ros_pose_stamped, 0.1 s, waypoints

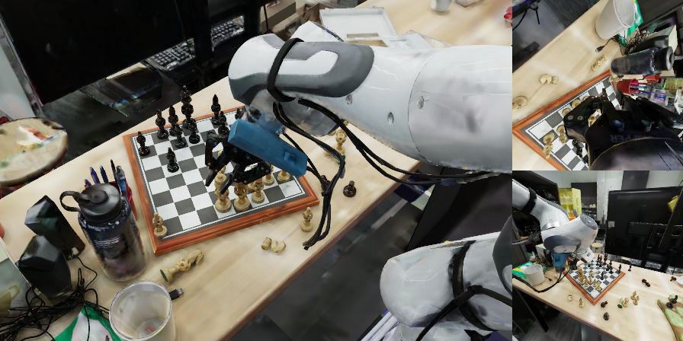R 430 112 162, 21 53 -82, 65 54 53, 29. Camera -16 432 798, 49 -46 -74, -69 -73 0
pose: {position: {x: 0.4303, y: 0.1120, z: 0.1615}, orientation: {x: -0.370, y: -0.879, z: -0.301, w: 0.006}}
gripper: {position: 0.0289}

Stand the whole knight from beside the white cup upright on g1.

pose: {position: {x: 0.4188, y: 0.1435, z: 0.1265}, orientation: {x: -0.585, y: -0.748, z: -0.294, w: 0.108}}
gripper: {position: 0.0285}
